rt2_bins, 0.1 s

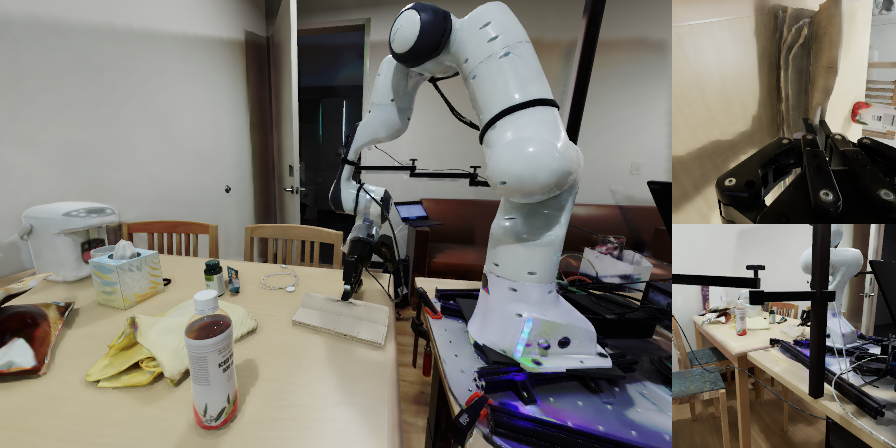R 335 -105 49, 17 78 -60, 18 58 80, 9. Camera 272 508 390, 15 -96 -23, -99 -15 1

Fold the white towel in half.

0 128 127 127 125 129 128 255
